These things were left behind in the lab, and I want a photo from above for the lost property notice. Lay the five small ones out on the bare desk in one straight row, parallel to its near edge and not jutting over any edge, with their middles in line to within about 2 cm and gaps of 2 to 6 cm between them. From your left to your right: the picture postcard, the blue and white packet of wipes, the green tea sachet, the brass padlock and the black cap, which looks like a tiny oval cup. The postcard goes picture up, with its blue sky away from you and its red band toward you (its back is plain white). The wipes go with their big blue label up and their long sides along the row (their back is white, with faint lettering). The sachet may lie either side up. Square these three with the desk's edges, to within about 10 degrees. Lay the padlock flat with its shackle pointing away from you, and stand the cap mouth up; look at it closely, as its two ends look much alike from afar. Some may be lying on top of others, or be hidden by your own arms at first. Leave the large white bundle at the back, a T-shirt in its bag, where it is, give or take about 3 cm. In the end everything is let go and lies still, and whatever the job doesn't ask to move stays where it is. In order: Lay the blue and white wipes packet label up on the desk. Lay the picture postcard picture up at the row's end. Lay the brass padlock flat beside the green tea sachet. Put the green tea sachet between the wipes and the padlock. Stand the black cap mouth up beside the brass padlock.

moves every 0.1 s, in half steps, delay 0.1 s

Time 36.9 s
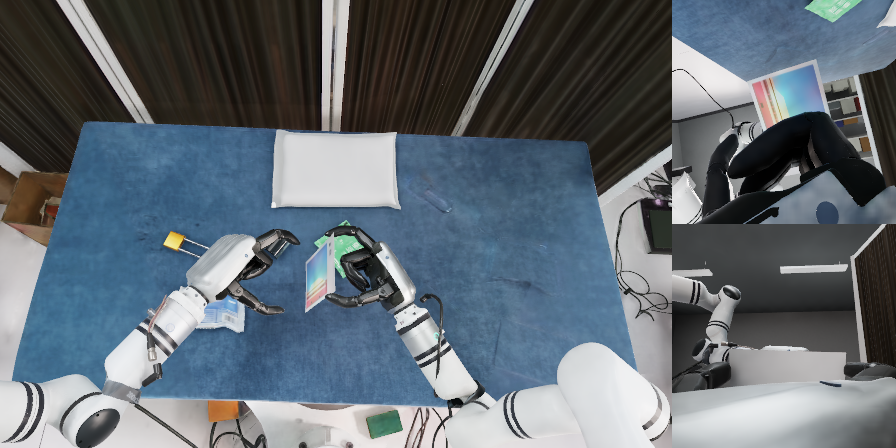C567 R503654301417444500499501600089e582624252 L485663300591539486521483596097e406594254

L534510506466476455500
L534510506466476455500
L520508503480486475500
L506504500494496493500
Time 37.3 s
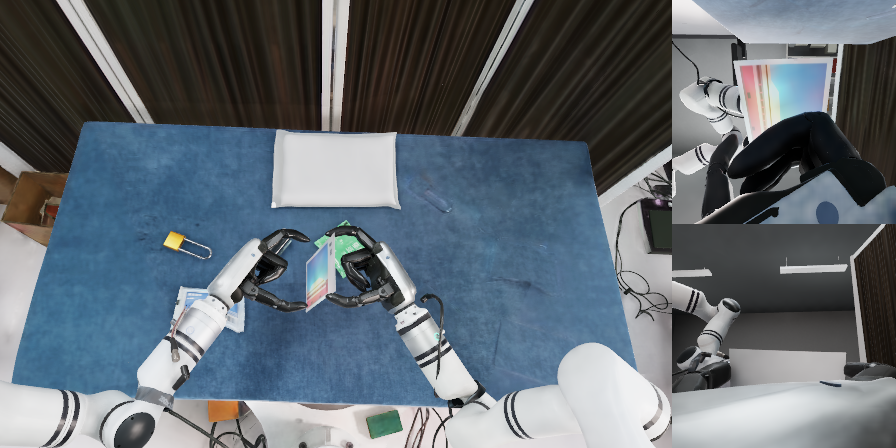C567 R503654301417444500500501600089e582624252 L491665301600508496504503600097e407605254

hold
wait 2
L510504497
L517506496
L517506496
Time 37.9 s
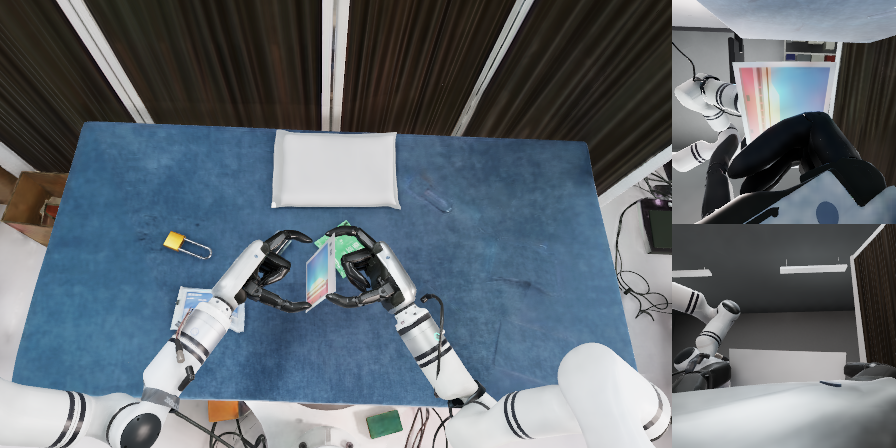C567 R503654301417444500500501600089e582624252 L492666301600507497503504600097e407607254

L516502498
L516504498
L513502499
L513504501
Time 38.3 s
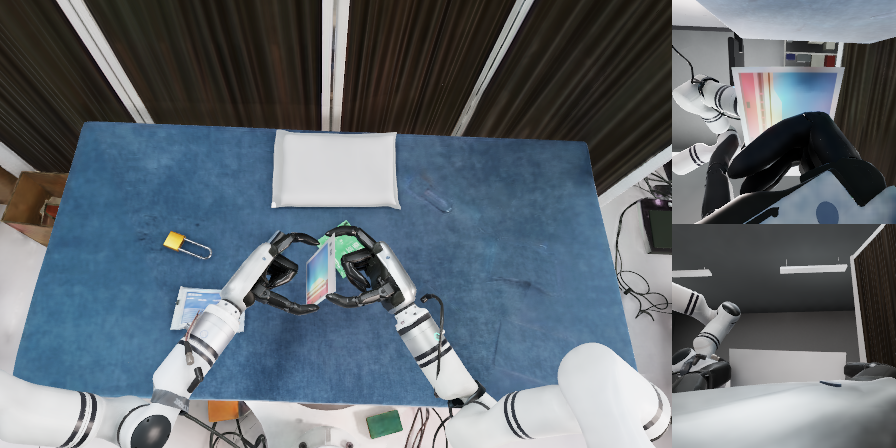C567 R503654301417444500500501600089e582624252 L495666300600507497503504600097e409609255

L513504501
L513502499
L506500500500500500460
L502500501500500500460
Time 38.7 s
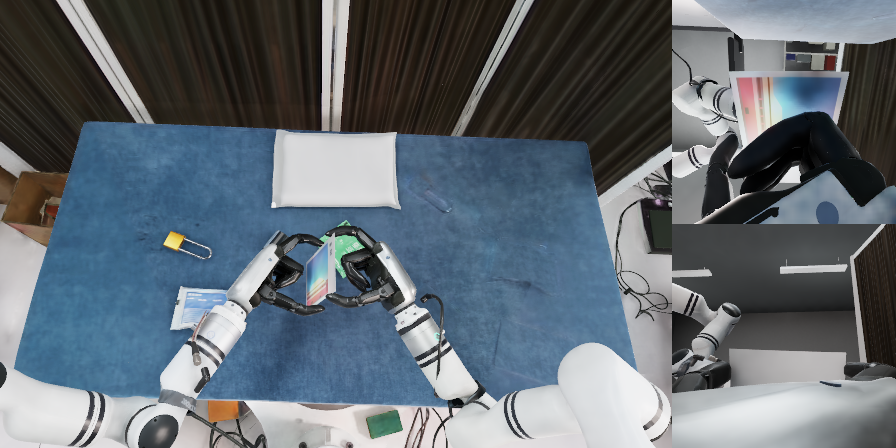C567 R503654301417444500499501600089e582624252 L497667300600507497502504600093e410610255

L503500499500502500460
L503500499500502500460
L503500499500500500460
hold
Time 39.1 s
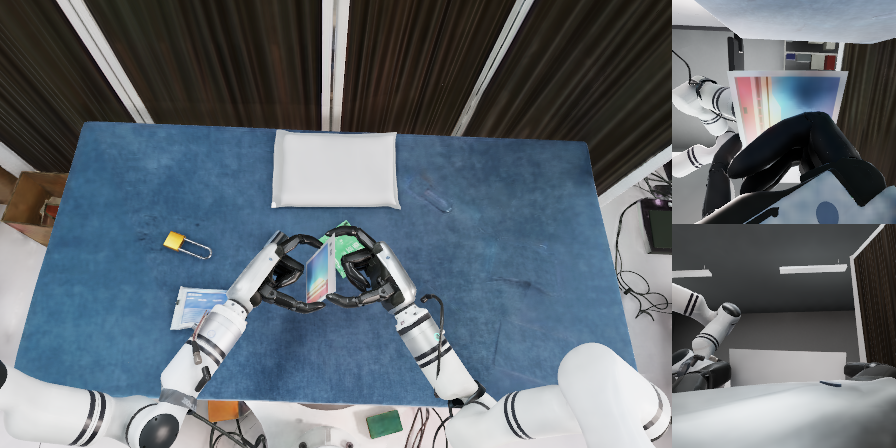C567 R503654301417444500500501600089e582624252 L497667301600506497503504600089e410610255

hold
hold
hold
R500500500500500500518
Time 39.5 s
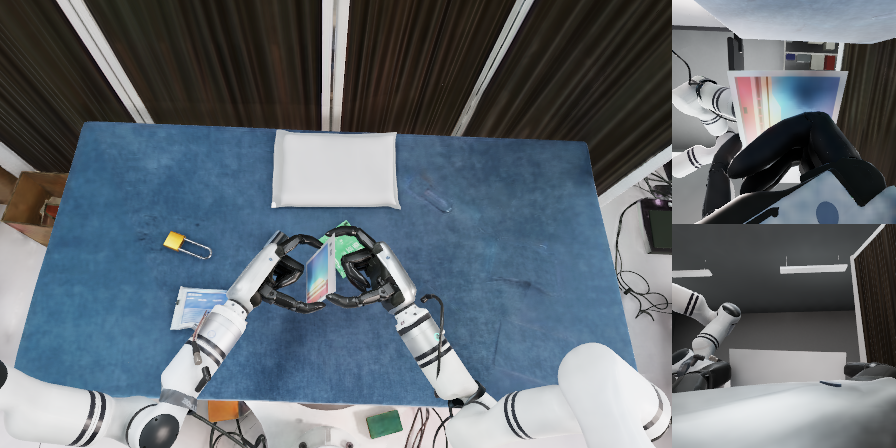C567 R503654301417444500499501600089e582624252 L497667300600507497502504600089e410610255

R500500500500500500518
R500500500500500500516
R500500500500500500506
hold
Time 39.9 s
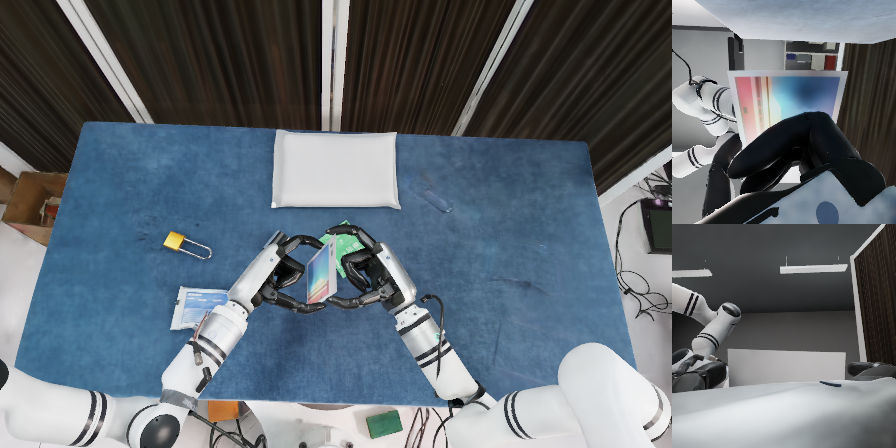C567 R503654301417444500499501600096e582624252 L498667300600507497503504600089e410610255

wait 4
R508504501
R519506501
R543516499 L459516501501502513490
R560522499 L418534501502502529490
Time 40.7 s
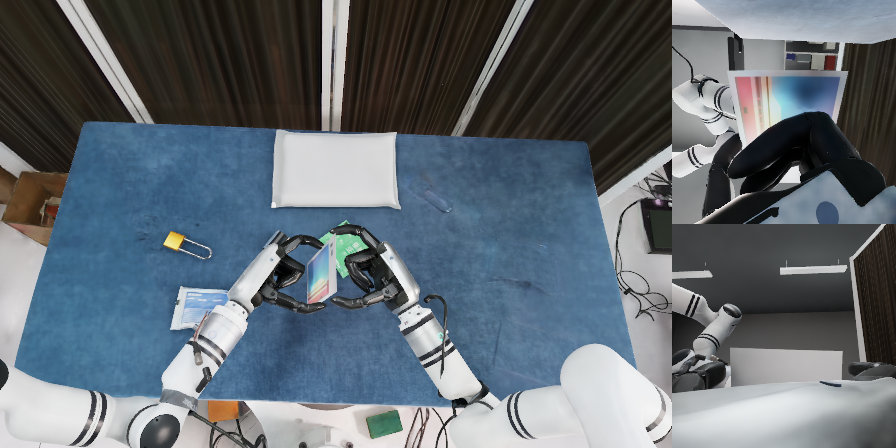C567 R506655301417444500499501600097e584624252 L497668300600508496503504600089e410609255

R552532498503500475496 L392544504501500537490
R533538493506496455500 L395542501502500535490
R524538492506494451495 L397540501504500536490
R524538494505494448500 L397542501503502537490
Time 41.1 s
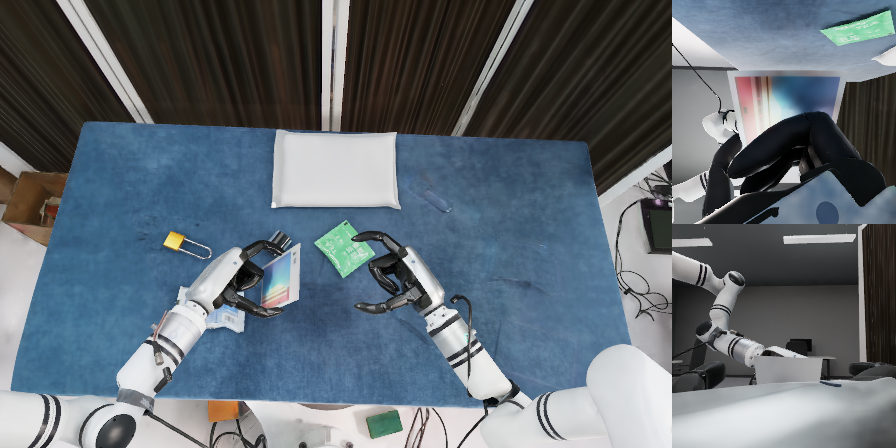C567 R514662300408461497498499600097e589619251 L478675300595530496503504600089e404600252

R524538494505494448494 L395542501502502535490
R522536493505494448495 L393542500502500535490
R523538491505494448493 L395542501501500537490
R521536491505494448495 L397540501501500537490
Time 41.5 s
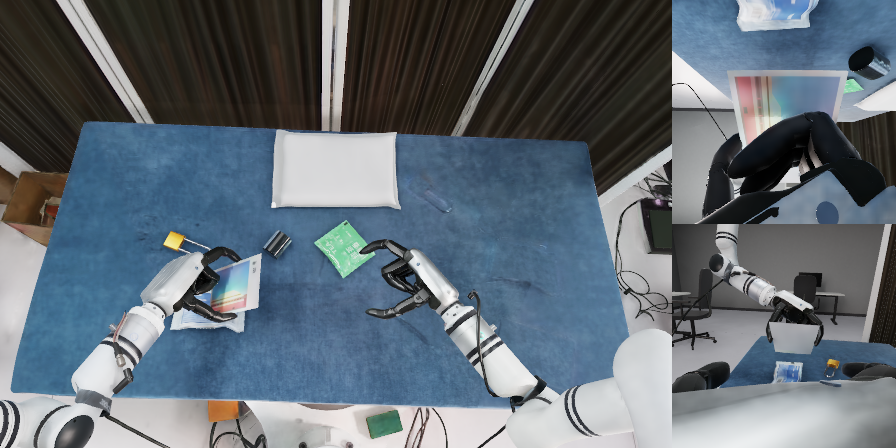C567 R519670299400494494494496600090e591609254 L460683300586550495504503600089e401595249

R521536491505494448493 L395542501502502535490
R519536490504492450495 L396542499502502535490
R521536491504492450493 L396542499501500537490
R521538491504494450495 L397542499502500535490
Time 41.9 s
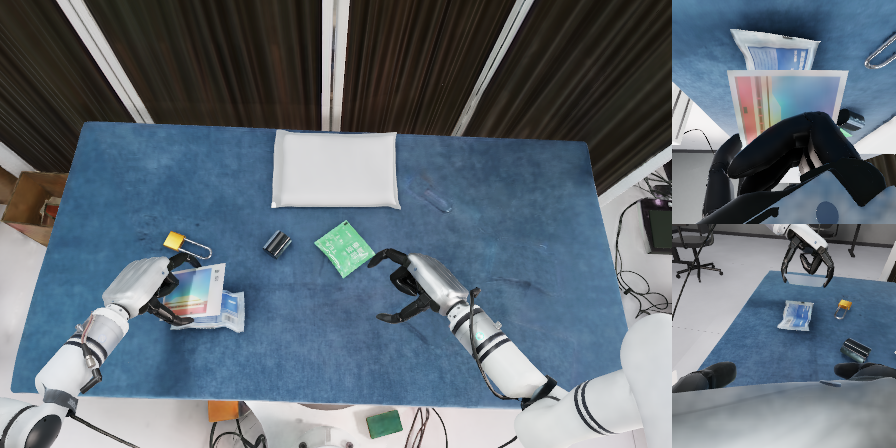C567 R524679298408537489487496599078e586598257 L438692300568573495505503600089e399592247

R517536489504494450493 L396542499502500535490
R515538489504494450500 L399544496502500535490
R513538488506492451494 L401544496500500534490
R513538488504492450500 L401544496501500532490
